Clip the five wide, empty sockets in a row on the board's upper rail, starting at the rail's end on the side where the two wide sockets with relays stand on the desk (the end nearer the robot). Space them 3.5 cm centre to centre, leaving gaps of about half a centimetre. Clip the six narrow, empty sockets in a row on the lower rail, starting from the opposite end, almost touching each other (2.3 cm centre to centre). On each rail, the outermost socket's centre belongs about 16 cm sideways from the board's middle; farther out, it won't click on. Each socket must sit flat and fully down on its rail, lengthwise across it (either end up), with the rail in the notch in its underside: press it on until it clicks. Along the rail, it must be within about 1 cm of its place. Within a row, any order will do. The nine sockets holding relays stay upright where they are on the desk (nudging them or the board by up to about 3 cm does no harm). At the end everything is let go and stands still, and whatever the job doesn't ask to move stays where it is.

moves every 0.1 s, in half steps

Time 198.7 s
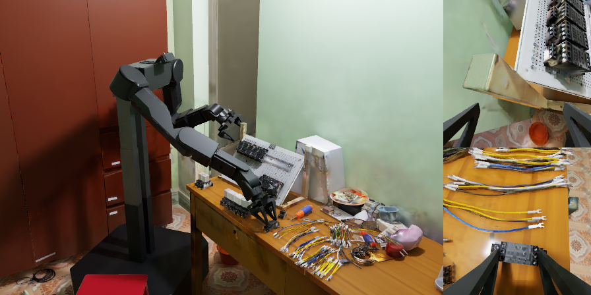C520 R551705613547571447427499432046e466630652 L525663760573562471439539431099e442665828

R500502500501500497485
R496504499500500500486
R495504498501500502486
hold
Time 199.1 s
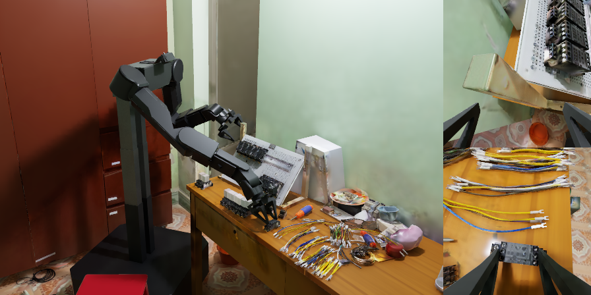C520 R551705614548571448427500432046e466630652 L525663760573562471439539431099e442665828

R498500494
R494494494
R496482495
R501458497
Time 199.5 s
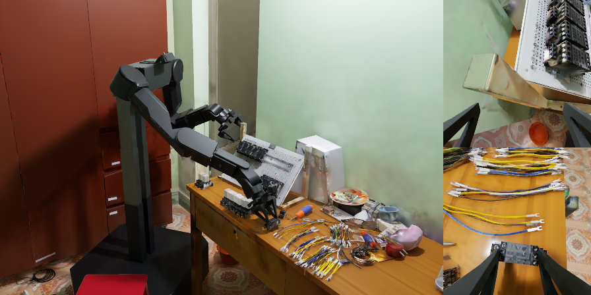C520 R551702612546571447425500434046e464630649 L525663760573562471439539431099e442665828

R503450508
R506450540503492490490
R506458568506492483490
R505478573510490486490
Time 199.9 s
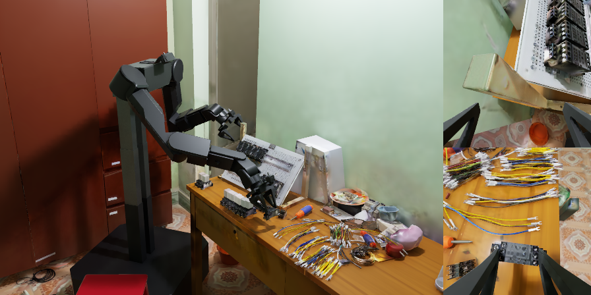C520 R550693617551570449426505433046e457633643 L525663760573562471439539431099e442665828

R502492576512492485490
R499488573513496483490
R494492583517496481490
R495500562512496487490
